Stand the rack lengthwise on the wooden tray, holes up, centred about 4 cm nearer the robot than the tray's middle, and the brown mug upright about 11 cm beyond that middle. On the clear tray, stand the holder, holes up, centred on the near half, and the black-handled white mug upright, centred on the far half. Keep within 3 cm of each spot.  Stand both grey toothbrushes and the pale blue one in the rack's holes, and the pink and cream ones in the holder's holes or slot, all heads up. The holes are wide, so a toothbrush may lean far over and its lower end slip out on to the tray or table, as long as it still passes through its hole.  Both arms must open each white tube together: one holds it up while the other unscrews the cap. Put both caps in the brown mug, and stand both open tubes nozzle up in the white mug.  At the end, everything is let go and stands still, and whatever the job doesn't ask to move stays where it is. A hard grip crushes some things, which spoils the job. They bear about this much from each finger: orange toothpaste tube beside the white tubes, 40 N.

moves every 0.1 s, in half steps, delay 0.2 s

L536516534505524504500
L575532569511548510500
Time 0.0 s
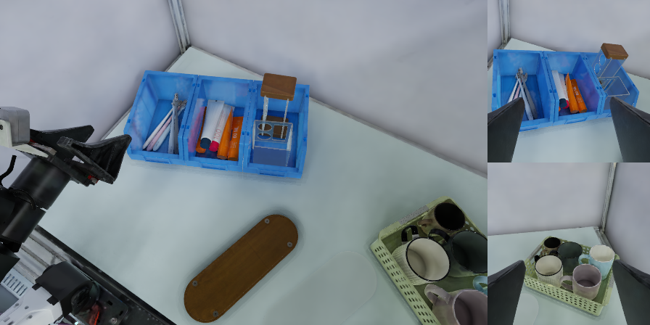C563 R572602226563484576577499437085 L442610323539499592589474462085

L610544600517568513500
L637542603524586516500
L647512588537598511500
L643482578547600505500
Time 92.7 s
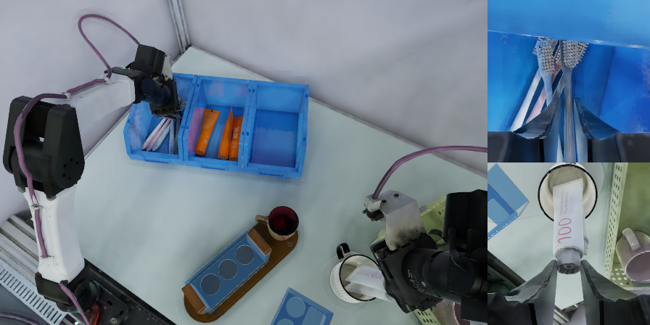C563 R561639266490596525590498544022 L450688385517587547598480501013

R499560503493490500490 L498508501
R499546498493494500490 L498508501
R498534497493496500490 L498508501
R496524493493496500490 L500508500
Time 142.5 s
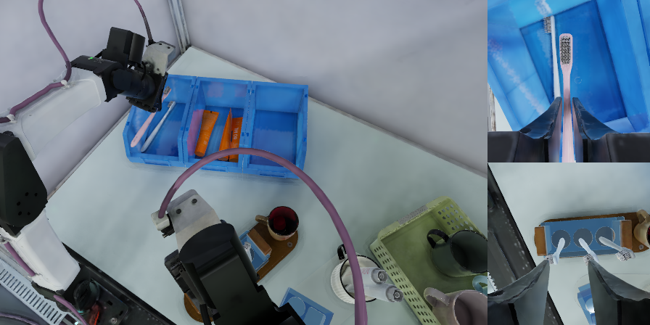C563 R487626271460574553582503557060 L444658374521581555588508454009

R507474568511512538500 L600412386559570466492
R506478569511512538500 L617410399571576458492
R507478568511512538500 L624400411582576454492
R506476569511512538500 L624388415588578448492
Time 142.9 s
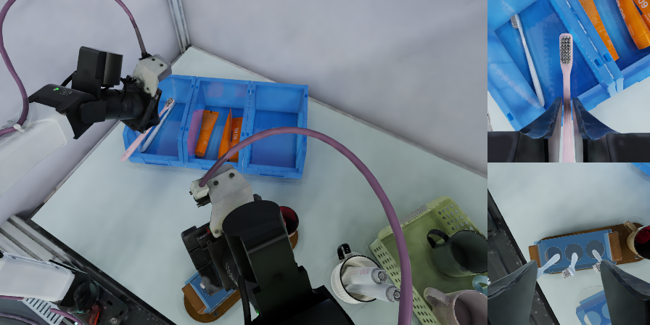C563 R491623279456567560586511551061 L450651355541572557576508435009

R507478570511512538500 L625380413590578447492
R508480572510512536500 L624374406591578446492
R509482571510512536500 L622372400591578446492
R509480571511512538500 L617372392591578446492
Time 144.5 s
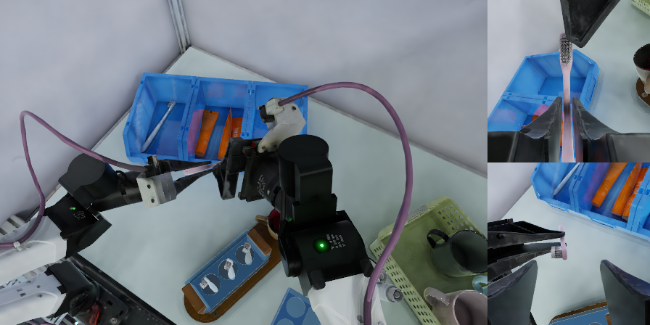C563 R494623313449542575584542534061 L485633317596500528524548416009

R494480510509500504500 L504490502
R494480510509500504500 L502496503
R494482510506500503500
R495486508 L501506502
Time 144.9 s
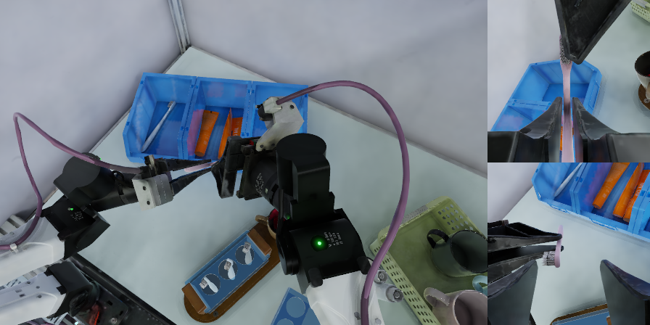C563 R494622313448541575584542535061 L486630316596497527524550417009

R496492505 L501506502
L501506502
R497510499 L501506502
R499510498 L499504503
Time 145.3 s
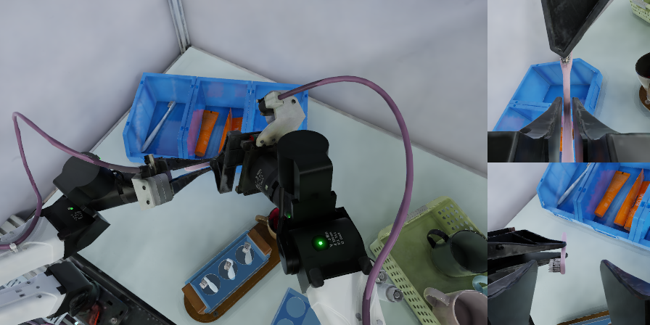C563 R493619314448538577583542536061 L486630316596497527524550417009

R500508500 L499504503
R502506499
R502506499
R501504497
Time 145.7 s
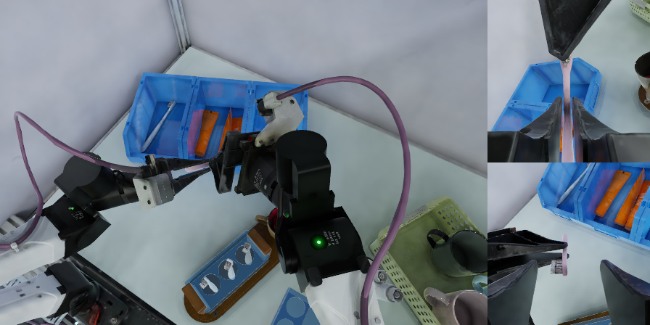C563 R493619315448538576583542536061 L486630316596498526524550417009

hold
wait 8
R502502499500500500460
R502502499500500500460
R502502499500500500460
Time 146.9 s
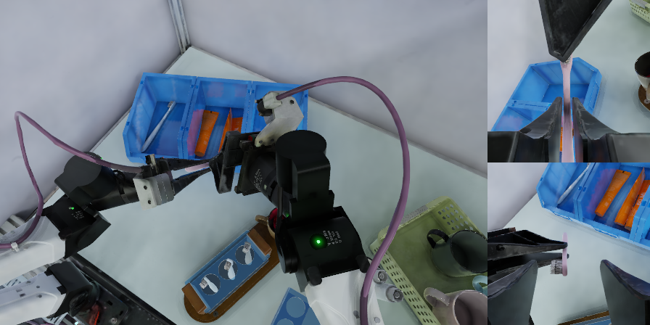C563 R493620315448538576583542536056 L486630316596498526524550417009

R504502500500502500476
R505500501502502499481
R507500500502502499486 L499494498
R507498500502502499486 L499492498
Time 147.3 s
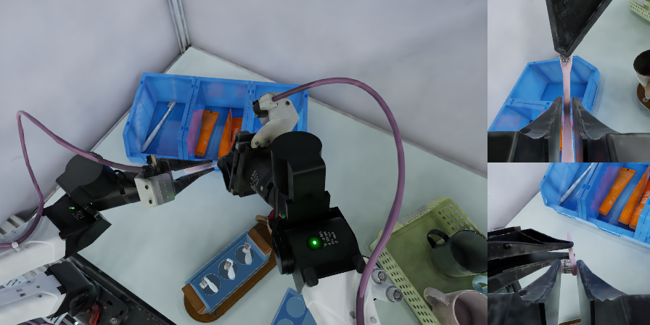C563 R491620314447538576583543537014 L486631316596499526523549416009

R507498500502502499486 L500492500
R505496501 L500490500503500498518
R505496501 L500490500503500498518
R505496501 L500490500503500498516
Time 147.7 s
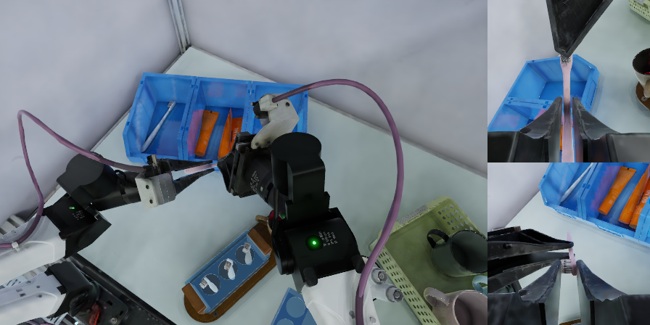C563 R491621314447538576583543537014 L486632316596500526523549416009

R503492501 L500494500
R499490498
R498490497
R498490497
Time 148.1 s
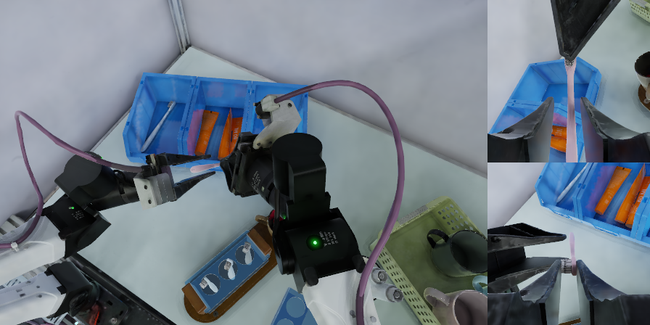C563 R492621314448539576584542535014 L486630316596498526524550417026

R496490498 L474504495
R498490497 L447504489
R499490498 L422512513488488507500
R499490498 L408536538473478513500
R520476474501498495490 L406568574451464524500
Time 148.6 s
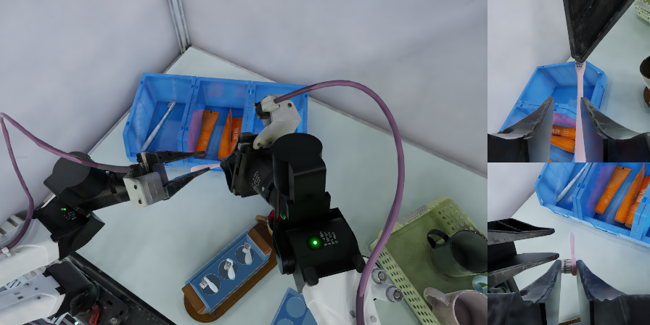C563 R492621314449539576584542535013 L482625317596493529528552420026

R539460452500498493490 L406576601437456528500
R552434427505498488490 L403564615435448527500
R556416414508498486490 L400566622432444526500
R544408405510496482490 L394580620427440526500
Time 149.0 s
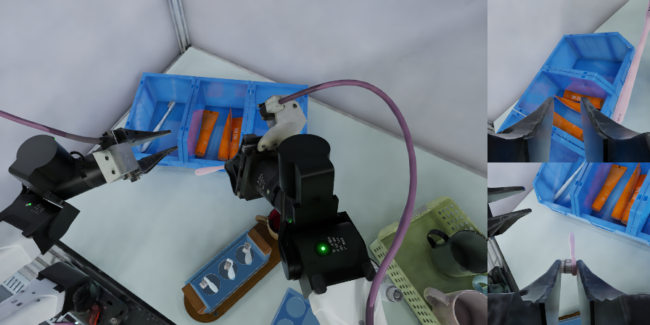C563 R496618311450540577585540535014 L466624330588503548542546422026

R536408403511496480490 L389584619426438525500
R538420399510498478490 L395580613430434523500
R548424395512500477490 L404580610433430523500
R560444381513502474490 L430598602432426522500
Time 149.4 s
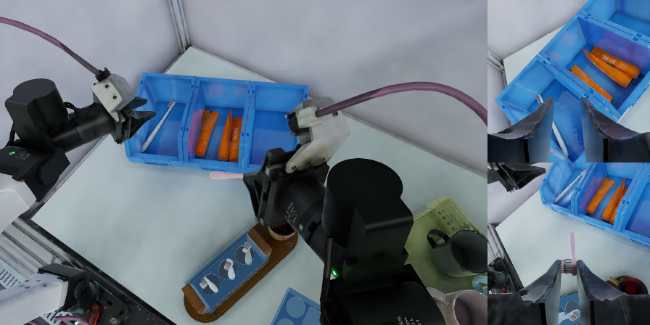C563 R503598296452535580587530539014 L451629352568528568561530427026

R571460377513502474490 L445610595433420521500
R576486372510502473490 L466622587435416520500
R578516373504502472490 L488626579438414518500
R566554392492500470490 L496628565445418516500
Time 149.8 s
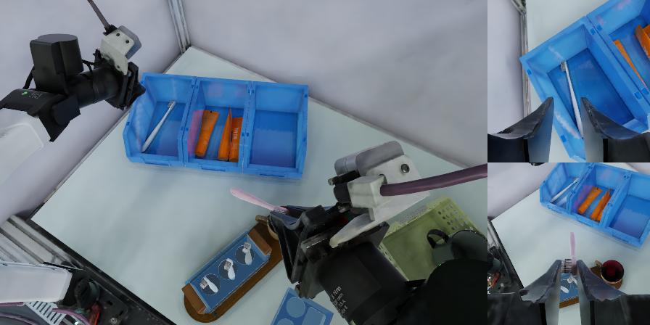C563 R512583276456529585590516542014 L441638372539552576581519445026

R553578409479498468490 L492630549450422518500
R534618436462494467490 L482634525458436515500
R526648457446494464490 L479634508464446514500
R519676473435496464490 L480624489469462514500
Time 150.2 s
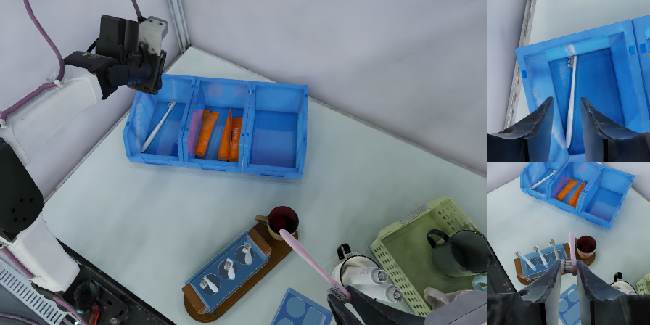C563 R524582255464530588593500538014 L443654387509571570595515472026

R518686480429498463490 L485612486472472512500
R513676487443500471490 L492594482477484511500
R510662494457500479490 L495582480480490509500
R509630499474502487490 L497560479483494507500
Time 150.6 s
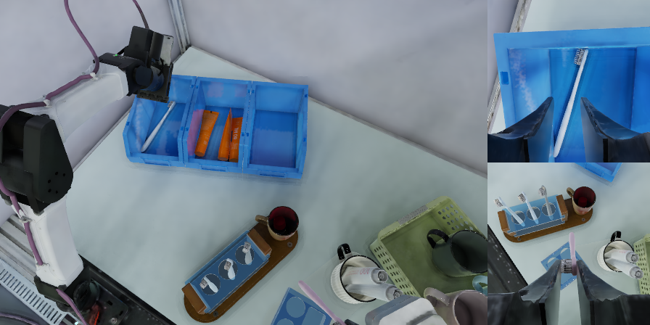C563 R527603249469555577591496540014 L441671389494580560598517487026

R504592507491502493490 L498542480488496507500
R498544517 L498530480490498506500
R495520524 L498526480490498506500
R495508526 L498526480490498506500
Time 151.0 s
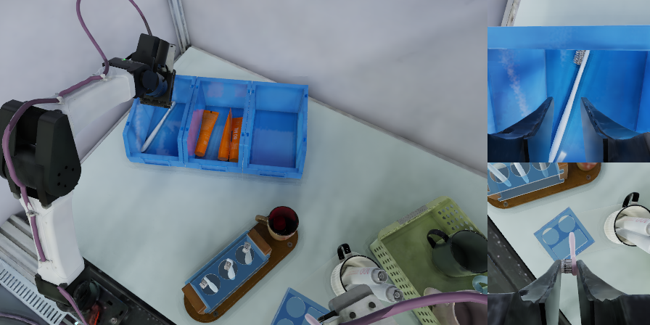C563 R529623246474569567592496540014 L440677388491582557598518489026

R494512525 L499524482490498506500
R493516520 L499524482490498506500
R494518517 L498520485491500505500
R495518515 L498510492
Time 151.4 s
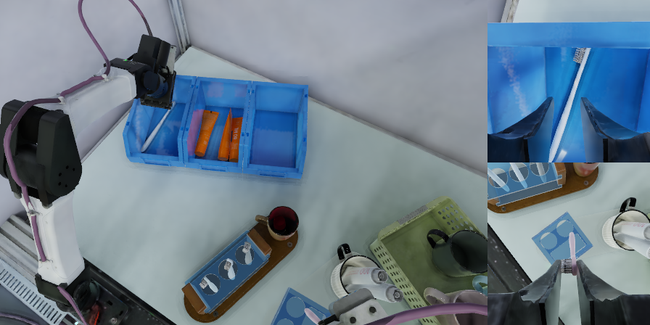C563 R529622247474567570592494540014 L440678387490582556598519490026

R497514511 L496500498
R499506505 L498496501
L499496503
L499496503
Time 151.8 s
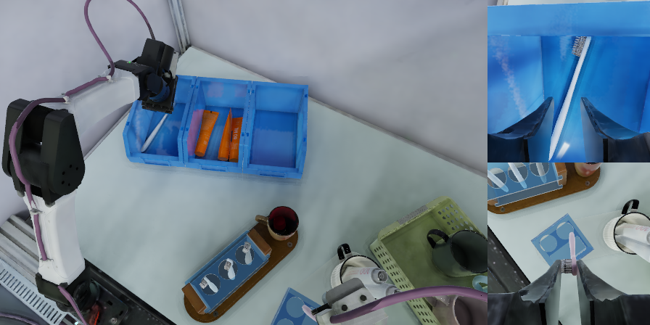C563 R528625249474568568591495541014 L440680386488584553597520489026

L499496503
L499496503
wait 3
R493502500 L497508499
R488504503 L499520498497500502500
R483506503498500504490 L498530497494500501500
R483508507 L497540495492500502500
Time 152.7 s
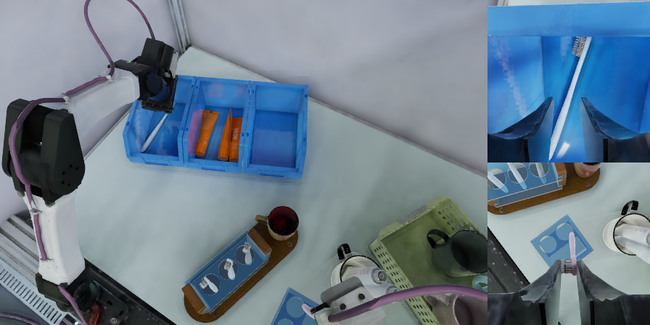C563 R528625249473568568591494541014 L440680386488584553597520489026

R488516514495504503490 L497542495492500502500
R490524518489504502490 L497538495492500502500
R493534523487504501490 L497532495494500501500
R496538525484504500490 L497528495
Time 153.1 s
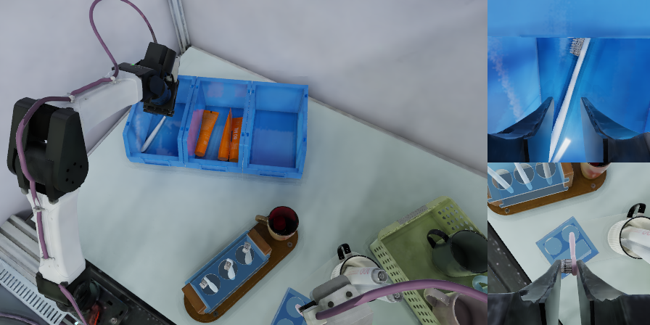C563 R525626250472569567590495542014 L440684385488586550597521488026

R497540527484504500490 L498526497496500500500
R497540527483502498490 L497526495
R498544520488502500490 L497526495
R499546510494502501490 L498522497
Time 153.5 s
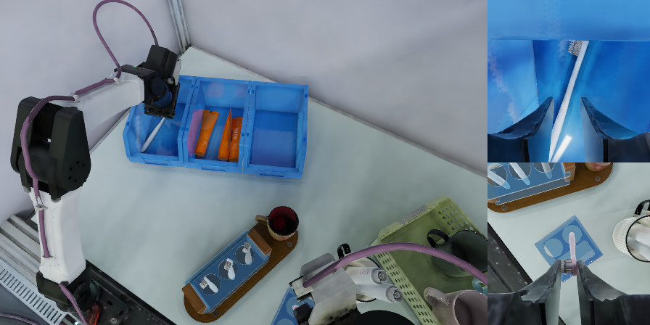C563 R524632253473575561591498542014 L440686384487586549597521488026

R501548502 L498520497
R502546499 L498520497
R501538502505502501490 L497520495
R502530503508504502490 L497520495
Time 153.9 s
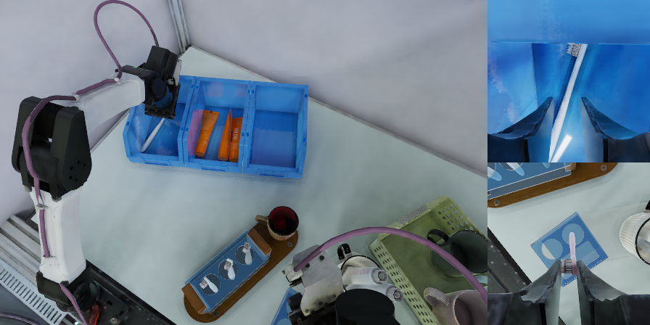C563 R524642254474579555591500542014 L440687385487587548597521488026

R502530503505502501490 L497518495
R503540501 L496516493
R505540497495502499490 L498512492
R508540490489502497490 L500508496
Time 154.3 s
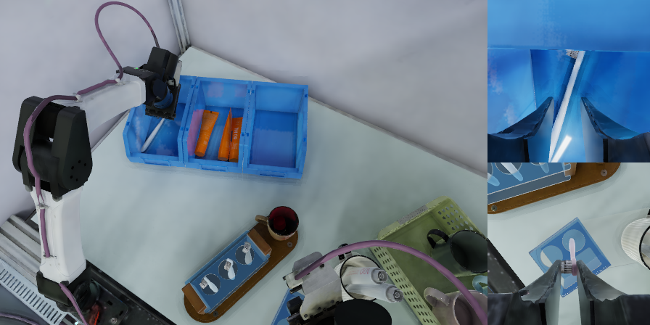C563 R523644255473575561591500542014 L440688385487586549597521488026

R510540482485502495490 L501502497
R513542479483502494490 L501502497
R512542477483502494490 L500502496
R512542477482502492490 L501504497
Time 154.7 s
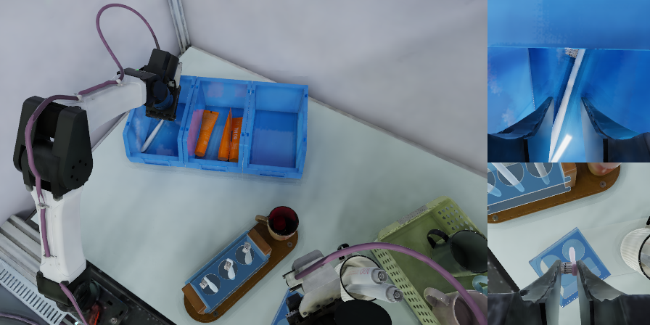C563 R523644257471572564591499542014 L440689384487587548597521488026

R514540476482502492490 L501502497
R514540476482502492490 L501502497
R514540476482502492490 L501502497
R514540476482502492490 L500502496
R514540476482502492490 L501502497
R514540476482502492490
R514540476482502492490 L498502497497500502475
R514540476482502492490 L498502497497500502475
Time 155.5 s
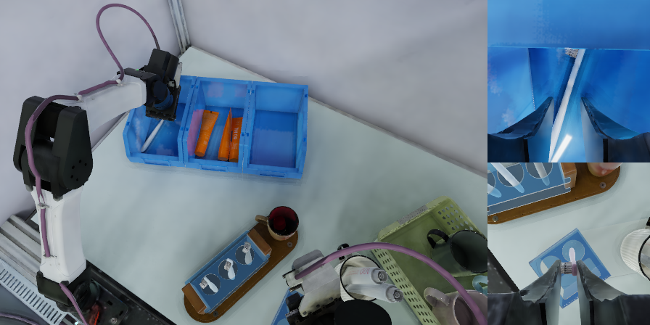C563 R523644257471571564591499542013 L440689384487587548597521488026

R514540476482502492490 L499502498498500501485
R514540476482502492490 L499500498498500501495
R514540476482502492490 L497500499498500501495
R514540476482502492490 L499500498498500501495
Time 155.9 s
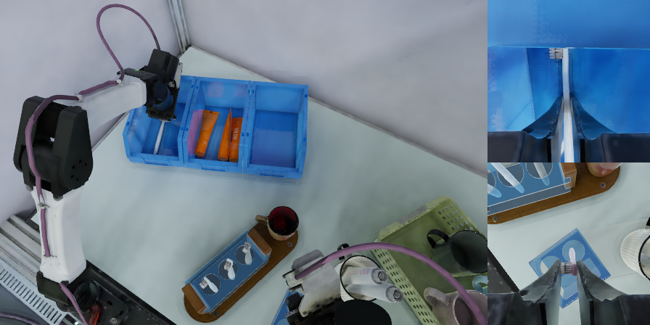C563 R523644257471571564591499542013 L440689384487587548597521487007

R507520489491502496490 L499492498500500500495
R500500500500500500490 L499484498503500498495
R502500499500500500514 L501462490508500498495
R502502499500500500514 L503440482513500495495
R502502499500500500513 L506400483521500492495
L512362493531498489495
R499468503 L519322501536506486495
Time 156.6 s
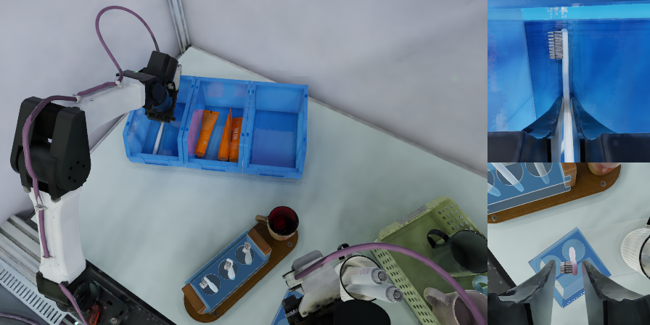C563 R523645257471572563591500542026 L439689381487587547597521487007

R499444503 L521302492532512488495
R499422505 L521304465524526490495
R498406508 L521314446517540493495
R494410513502500508500 L541336427524556490495
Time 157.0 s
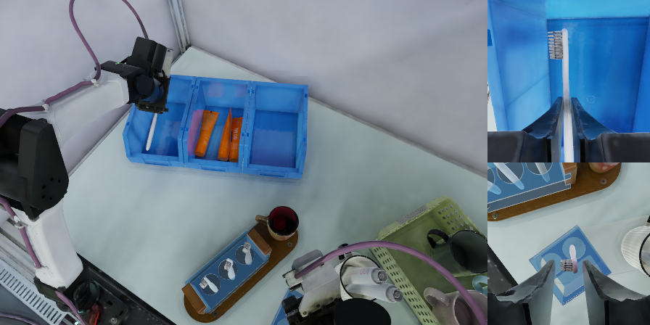C563 R523643257471572563591500542026 L440670380491583556598518488007

R490416518500502512500 L557354415534566487495
R477420536502502520500 L580382400549576481495
R465418551503504528500 L598404398558584476495
R457414565505504536500 L610412407567588468495
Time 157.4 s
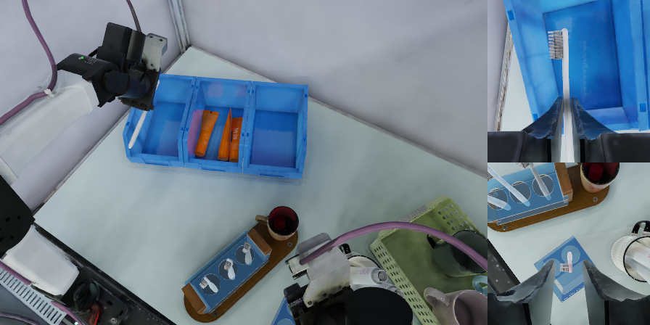C563 R522630261471570565591499541026 L443651367507579561593516468007

R454412571508506542500 L617406419574590464495
R450416576509506543500 L621398422579590461495
R447418580512506544500 L624392418581590460494
R444428591516504544500 L624388411581592457495
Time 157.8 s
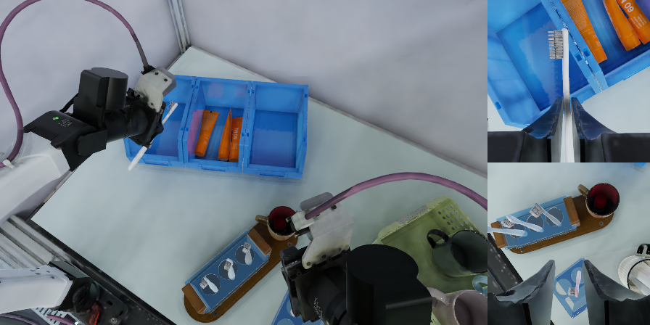C563 R517621271465565567592510539026 L454648348540564565577515438007

R440436595519504544500 L621388406581592457495
R439452601519504544500 L617388399580590455495
R436460607521504543500 L615388391580590455495
R437464609522502541535 L602396394570574461495
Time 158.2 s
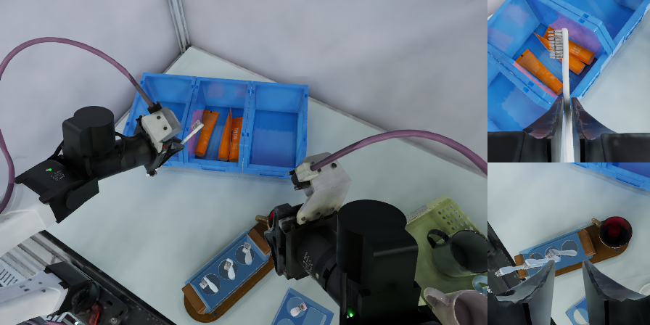C563 R511617284458558570591524534026 L470642334574539555549524416007

R433466607523502540535 L588402397560560465495
R435462591524500532525 L558412429547538473495
R440456579524498525500 L531424461535522477495
R447452568523496519500 L511436487527510482495
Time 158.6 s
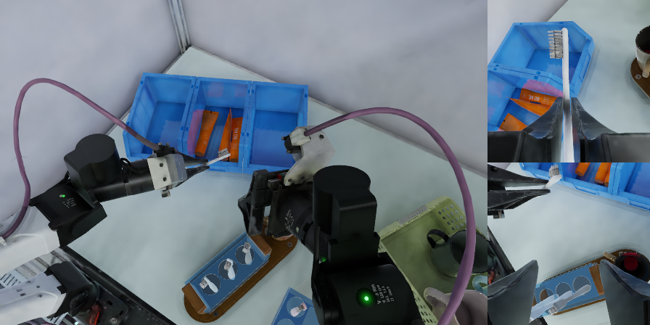C563 R503623301453550573587538530061 L486636317594517529521539410007

R453452562520496514500 L505448492523506484495
R457460558518498510500 L505452492520506486495
R458468555515498510500 L504454491518504487495
R469468539514500508500 L502458492516504488495
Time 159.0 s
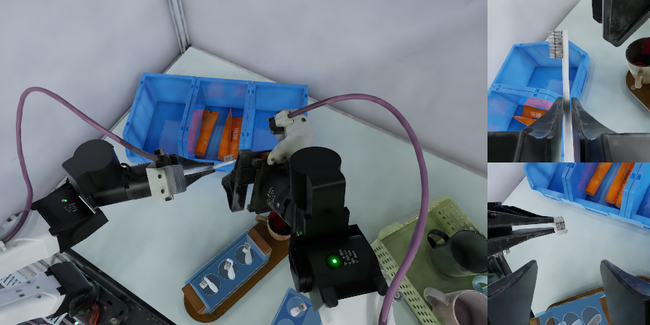C563 R498624309450545574585541533061 L487633316595513528520543412007

R480462526513500506500 L503470494511504491495
R491456517513502506500 L502486496506502494494
R494450513513500506500
R494452513513500506500 L502506499
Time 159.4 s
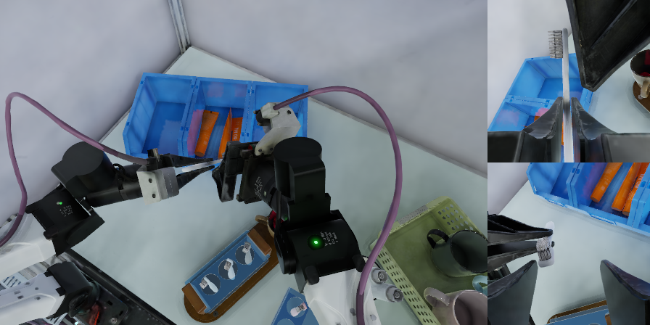C563 R494626313449544574585541534061 L487627315596506527521548415007

R494454513513500506500 L501506502
R494462510510500506500 L501506502
R496476505508500505500 L499506503
R498490501 L499506503
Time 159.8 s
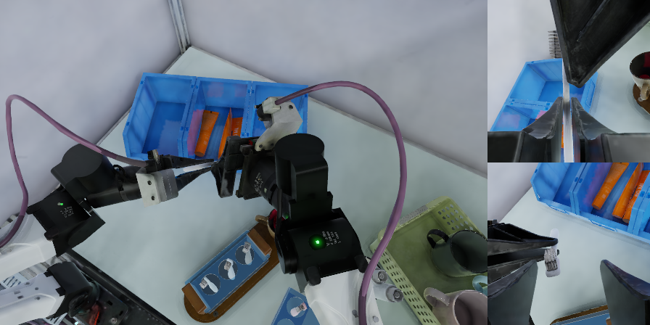C563 R493622314449541576584541535061 L487627315596505526521549415007

L499506503
L499504503
R501502497 L499504503
R501504497 L499504503
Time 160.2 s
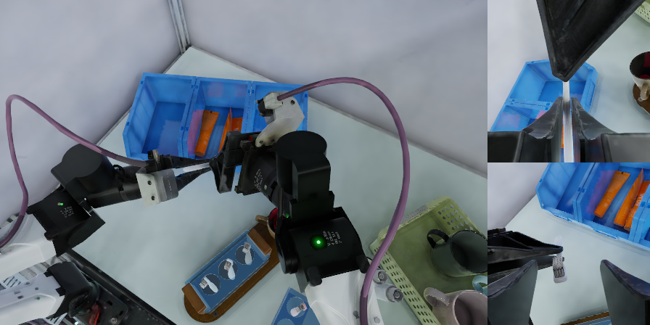C563 R493620315448538577584542536061 L487627315596505526521549415007

R501504497 L499504503
R501504497
R501504497
R501504497
R501504497
R501504497
R501502497
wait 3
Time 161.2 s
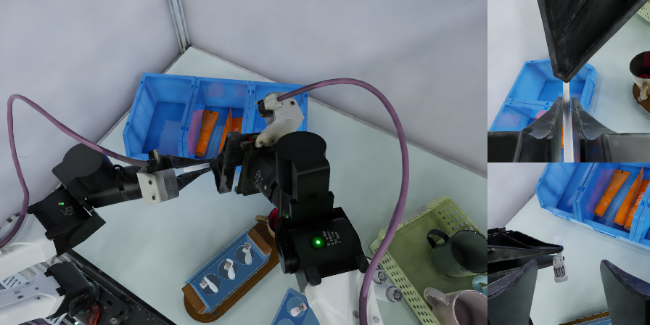C563 R493620315448538577584542536061 L487627315596505526521548415007

R501498497499500498460
R501498497499500498460
R501498497500500500460
R501498497500500500477
R504498500499500498481
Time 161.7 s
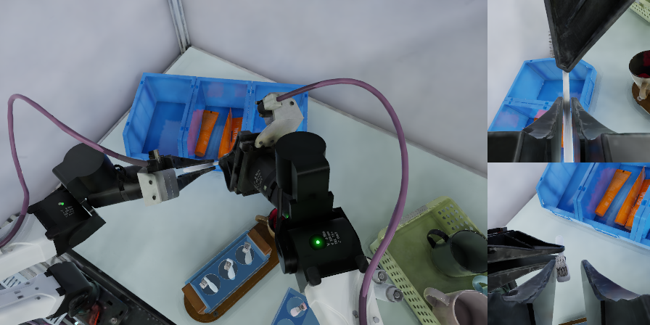C563 R493620315448538576583542536021 L487628315596506526520548415007

R507500500499502498490 L500494500
R507500500499502498490 L500494500
R507500500499502498490 L500494500
R507500500 L500494500503500498520
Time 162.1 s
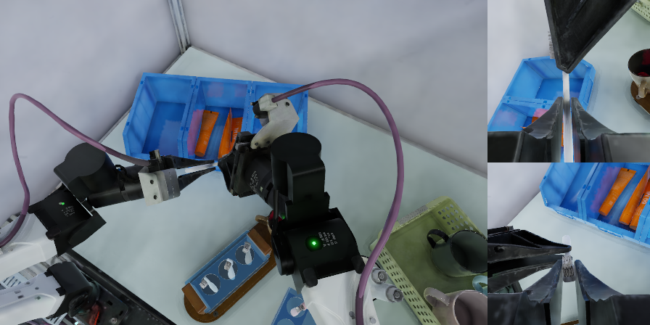C563 R491620314447538576583543537010 L487628315596506526520547414007

R507500500 L500494500503500498520
R507500500 L500494500502500499518
R502492503 L500496500
R498488504
R495486503505498501490
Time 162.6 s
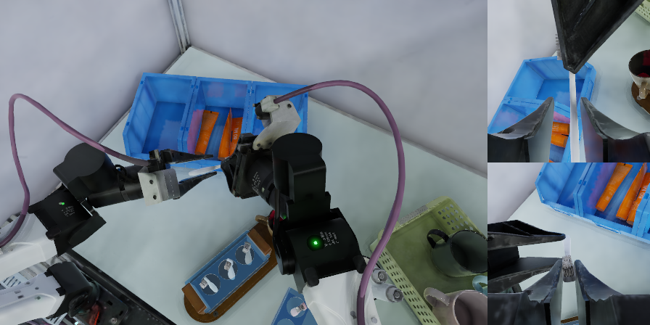C563 R492622314448540575584543535010 L487628315596506526520548414025

R495486503505498501490
R495488503505498501490 L473496493
R497490502 L448494486
R497490502 L418490490488486503500
R497492502 L402496495471474506500
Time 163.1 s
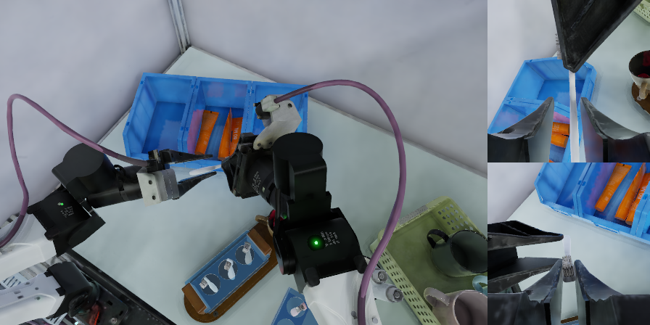C563 R493621314448540576584542535010 L486627315596505527521548415025

R516478476502498496490 L394504502449460509500
R537464448502498492490 L388508510433448512500
R549438418505498488490 L381500519423438511540
R553424397504500484490 L375500520418432511540
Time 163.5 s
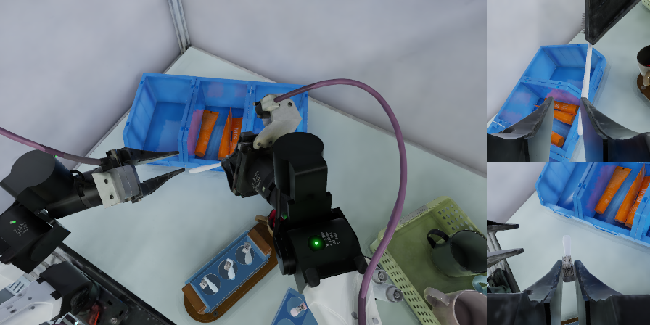C563 R493620313448539576584541536010 L471621314592505540534542416025

R543416384506500483490 L371512518416430510540
R532422381506500478490 L371522513413430509522
R535442378504502475490 L384532515426446509517
R538452376504504475490 L400536515441462507506
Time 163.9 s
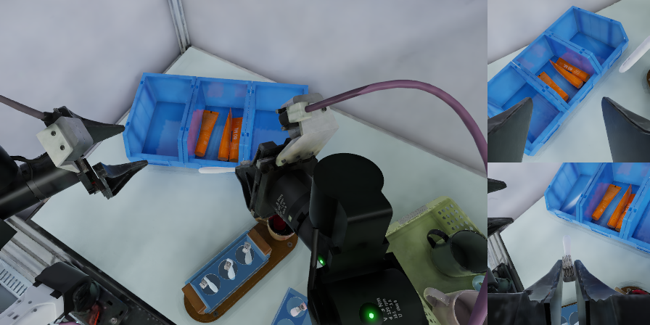C563 R500599299450531581586532540010 L452613319573520565562520424074

R546472364503504473490 L439540503458482504500
R551488354503504473491 L479528487472500500500
R558516350502504471491 L507512480486510499500
R561540351496504470491 L510498482495510499500
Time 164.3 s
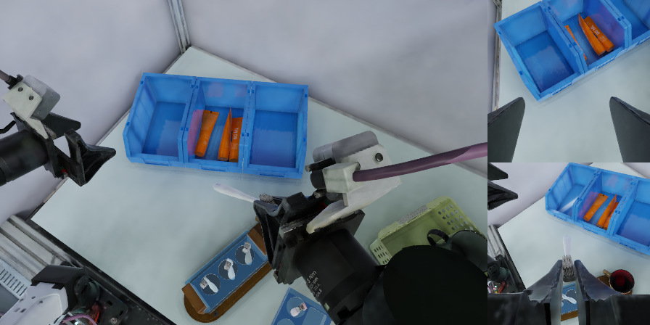C563 R507583279454525585589519542010 L435617324554540574580504440085

R554574371485502467491 L509492488497510499500
R549596390474502467491 L507490491500508500500
R537640425454502465491 L506492494500506500500
R530674448438504462491 L505498497
